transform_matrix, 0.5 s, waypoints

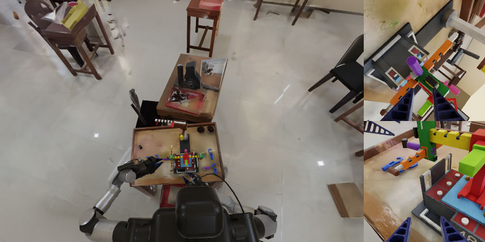R 317 9 104, 68 66 -32, 67 -73 -8, 35. L 411 168 157, 49 -65 -58, 68 -12 72, 24. Camera 51 19 1338, 50 -1 -87, -4 -100 -2
right matrix: 0.281 0.674 0.683 0.317 0.161 -0.735 0.659 0.009 0.946 -0.075 -0.315 0.104; gripper: 0.035
left matrix: 0.543 0.680 0.493 0.411 0.748 -0.125 -0.652 0.168 -0.382 0.722 -0.577 0.157; gripper: 0.024

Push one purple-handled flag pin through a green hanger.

right matrix: 0.281 0.674 0.683 0.317 0.160 -0.735 0.659 0.008 0.946 -0.076 -0.315 0.104; gripper: 0.036
left matrix: 0.656 0.387 0.649 0.403 0.717 -0.048 -0.696 0.181 -0.238 0.921 -0.308 0.137; gripper: 0.025
